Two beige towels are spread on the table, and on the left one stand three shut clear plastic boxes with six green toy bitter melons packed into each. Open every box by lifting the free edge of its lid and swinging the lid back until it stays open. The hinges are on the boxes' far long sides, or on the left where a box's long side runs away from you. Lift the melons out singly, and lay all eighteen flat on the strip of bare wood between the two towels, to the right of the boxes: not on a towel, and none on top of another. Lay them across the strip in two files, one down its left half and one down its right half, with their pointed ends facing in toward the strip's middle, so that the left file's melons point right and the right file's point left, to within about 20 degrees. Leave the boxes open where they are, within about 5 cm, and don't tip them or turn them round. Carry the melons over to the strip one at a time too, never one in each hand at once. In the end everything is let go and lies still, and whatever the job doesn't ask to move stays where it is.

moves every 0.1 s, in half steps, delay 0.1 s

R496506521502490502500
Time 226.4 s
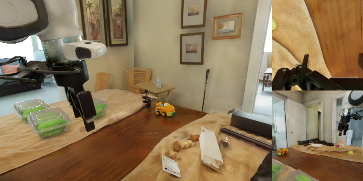C515 R465553354510599509443498582088e367447283

R490510543503482504500
R487516568505470505490
R485520587508462509490
R487522596510460510487
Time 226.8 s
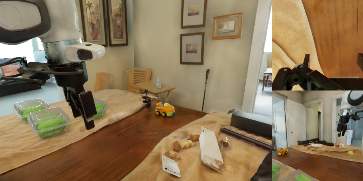C515 R462555360508599510436497577082e370446284

R491524598512458510495
R493524599512458508490
R493524597512458508494
R491524600513458506490
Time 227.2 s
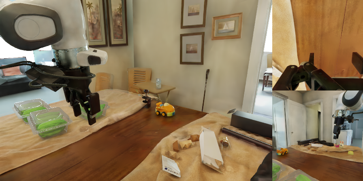C515 R459558373501599516422491562069e379444288

R491524600513458506495
R491524598515458505491
R493524597515458505495
R495522599515458503488
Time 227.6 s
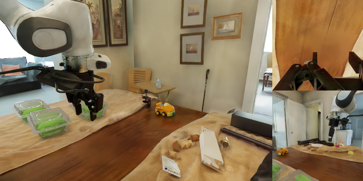C515 R456561387494597522411485543058e388443296

R495524599515458503494
R494524601516458501489
R494524601518458500495
R495526599518460500489
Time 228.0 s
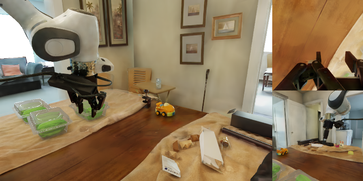C515 R453564401487595527404481522047e394443305

R495524599518460498494
R498524600520460498489
R496524601520460498494
R494526601522460498490
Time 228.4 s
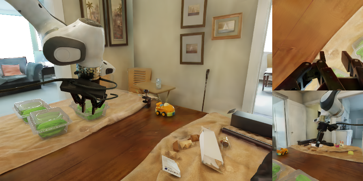C515 R450568415481593532402480501034e399444316

R492526602522460498494
R488524604522460498491
R484524605522460498495
R484522605522460498490
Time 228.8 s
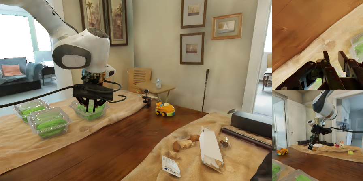C515 R448571428476590537404483480023e402448327

R484522605524462497494
R484522603524462497490
R485520599526464497495
R492514575520472500494
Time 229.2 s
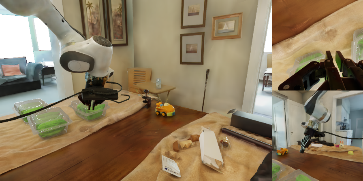C515 R445575443471586541409488460012e406452337

R495506566518476500494
R498500560518478500494
R495494558518480500494
R494494552516482501500
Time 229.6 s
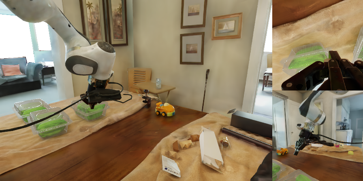C515 R443577452467583544414493449003e408456343

R495494538513486502500
R496492531511488502500
R497490527509490502490
R497488525511490502496
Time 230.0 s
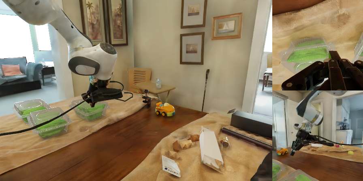C515 R442576457465582546418496443003e410458345

R497486525511490502500
R496488523511492502500
R494488524509492502500
R496490519509492502500
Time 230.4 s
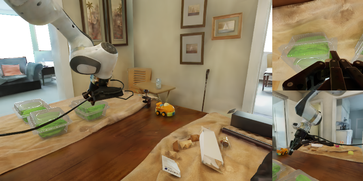C515 R442575460464581547420499441000e410459346

R497492515507494503500
R498494511507496503500
R499494506505496503500
R499494506505496503500
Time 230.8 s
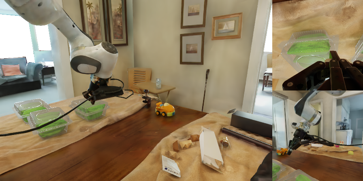C515 R442575461464580547421500439000e410460347

R499494506505498503500
R499496504
hold
hold
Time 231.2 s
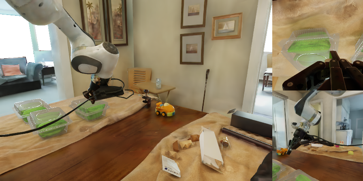C515 R442574462462579548421500439000e411460347

hold
hold
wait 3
R500520500
R498542500
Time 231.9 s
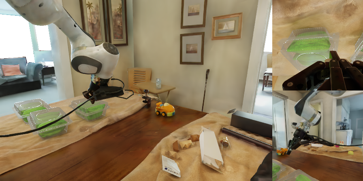C515 R441574462462579548421500438000e411460347

R498562500
R500578502
R503576504
R505568507
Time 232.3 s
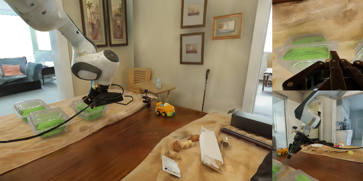C515 R440582461460578548422498438000e413463349

R504556509
R504548511
R502540512
R501534514
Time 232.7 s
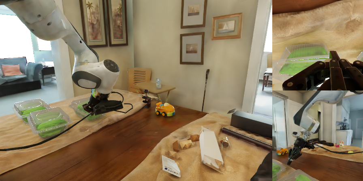C515 R439591462460578548422498438000e415467353

R497524517
R496514519
R494506520
R494500520
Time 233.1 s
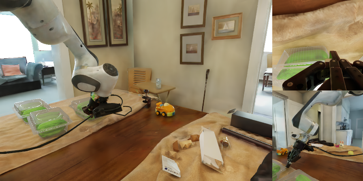C515 R438594464460578548422498438000e416469355

R495492515499504494500
R496488513499504494500
R498476513497504496500
R498464511497504496500
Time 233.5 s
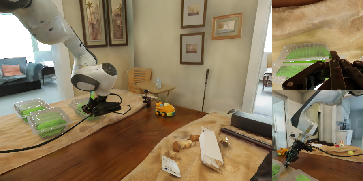C515 R437593466460578549422499437000e415469356

R498448513497504496500
R498434513495504497500
R504406522493504497500
R512384530493502497500
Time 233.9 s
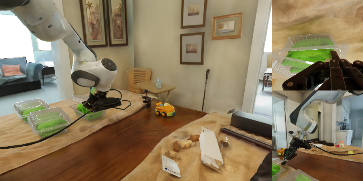C515 R437587470461577551421501438000e414468355

R531376541493502497500
R548378548491502498500
R566398556491502498500
R576416564491502498500
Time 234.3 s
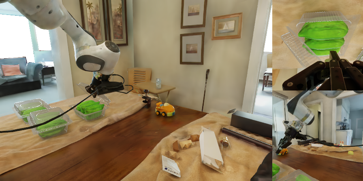C515 R442568478461576551421501438000e414466353

R579448570491502498500
R582474571489502498500
R579494570489502496500
R580508572489502496500
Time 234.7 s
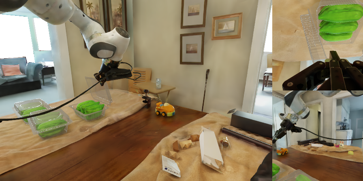C515 R452556487460576551422501438000e417471356

R578512576491502496500
R566516564491504496500
R551502533489506496500
R538486505487508498500
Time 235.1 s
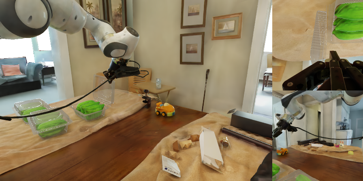C515 R461555496460576551422500438000e423483363

R519482484478520502516
R505486473471530506516
R490500469465538509526
R477508468461542510517
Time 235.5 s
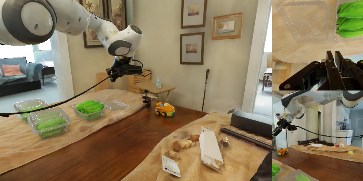C515 R465553496461577550417493445015e425486364

R470514463459544510523
R469516457459544508514
R471516455459546508524
R474516452458548506516
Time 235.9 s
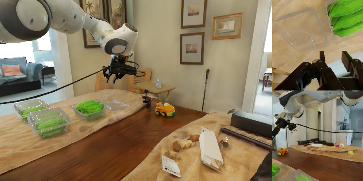C515 R461555495463581545409479464041e422485365

R476516452460550506517
R476518452462550505509
R476518452464550503513
R478518453464552503506
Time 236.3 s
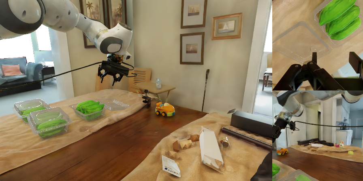C515 R457557492466586538406468488063e418482365

R478518453465552501508
R479518455465552501500
R479520455467554500500
R479520455467554498500
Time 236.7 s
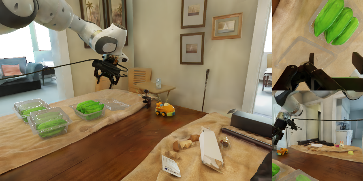C515 R453560488469589532408463514071e414479365

R479522455469554498500
R481520457469552498500
R488512462477540496500
R491508463478536494500
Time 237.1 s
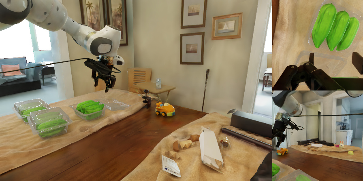C515 R449564486472592527416463540071e410477365

R493506465480534494500
R493506465482534493500
R494504469484530493500
R494504469484528493500
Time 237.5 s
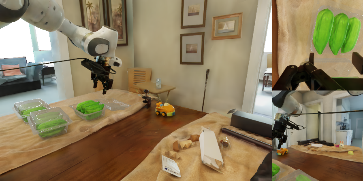C515 R447566484474594523423465554071e407477365

R494504469484528493500
R494504469484528491500
R498502470488522490500
R501498473490516492500
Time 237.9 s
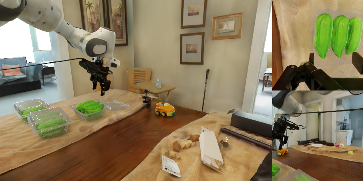C515 R445568482476595521429468563071e406476366

R503494475494512491500
R506492476494510491500
R506492476494508491500
R504492479494508491500
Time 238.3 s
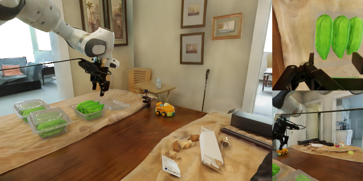C515 R445568482477595520431469566071e405476365

R500494482496506493500
R497498486497504496500
R498504488
R501506494
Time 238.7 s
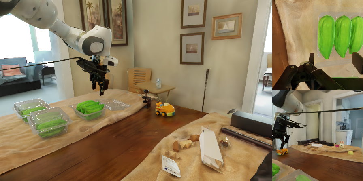C515 R445567480480596519432473568071e403473364

R504504499
R505502503
R503500504
R501500506
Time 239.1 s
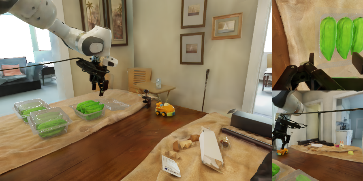C515 R445567479481596519432473569071e403473364

R501500506
R501500506
R501500506
R501500506
R501500506
R501500506
R501500504
R501502504
R500502502
R500504502
R500504502
R493524504500502500492
R485542507500506500492
R478562511500506500489
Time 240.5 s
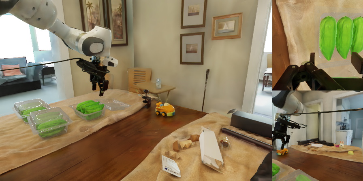C515 R445568479481596519432473569066e403473364

R474574511500508500495
R474578511500508500500
R478570511502508502500
R483550505502506502500
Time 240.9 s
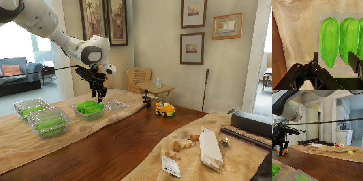C515 R443579481482597518433474570058e403477367

R485538505503506504500
R485530505503506504500
R487522505503506504500
R487520507503504504500
